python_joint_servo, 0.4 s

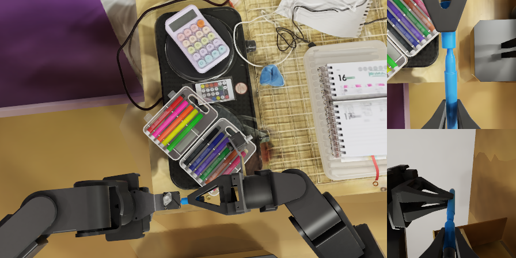R joints -37 9 27 -107 -104 -51 62, 411 58 199, 1 97 -25, 0 -25 -97, 10. L joints 93 -47 -98 98 87 -40 -60, 409 142 185, -1 -39 -92, -100 1 0, 11. Camera 385 66 899, 21 -3 -98, -12 -99 0
right.servo_j([-0.640, 0.154, 0.474, -1.860, -1.814, -0.894, 1.081])
right.gripper.move(0.010)
left.servo_j([1.628, -0.827, -1.704, 1.712, 1.520, -0.694, -1.041])
left.gripper.move(0.011)

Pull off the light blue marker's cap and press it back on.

right.servo_j([-0.636, 0.126, 0.498, -1.841, -1.800, -0.876, 1.064])
right.gripper.move(0.000)
left.gripper.move(0.005)
